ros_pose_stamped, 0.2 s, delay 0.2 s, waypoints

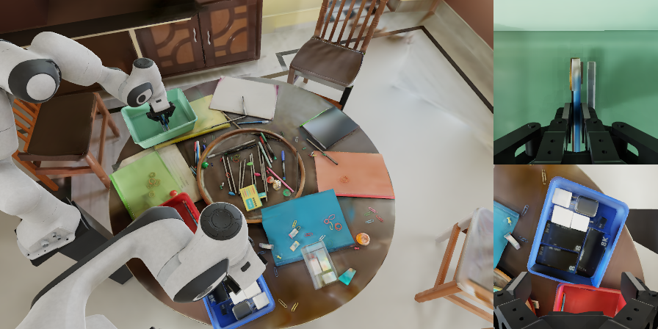R 332 -305 317, 0 0 -100, -100 -2 0, 85. L 561 430 41, 1 0 -100, -97 26 -1, 9. Camera 242 -466 1122, 35 38 -86, 74 -67 0
right_pose: {position: {x: 0.3321, y: -0.3046, z: 0.3174}, orientation: {x: -0.713, y: 0.701, z: 0.002, w: 0.000}}
right_gripper: {position: 0.0849}
left_pose: {position: {x: 0.5613, y: 0.4304, z: 0.0413}, orientation: {x: -0.610, y: 0.792, z: -0.001, w: 0.004}}
left_gripper: {position: 0.0086}

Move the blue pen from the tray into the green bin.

left_pose: {position: {x: 0.5614, y: 0.4304, z: 0.0414}, orientation: {x: -0.613, y: 0.790, z: 0.001, w: -0.001}}
left_gripper: {position: 0.0218}
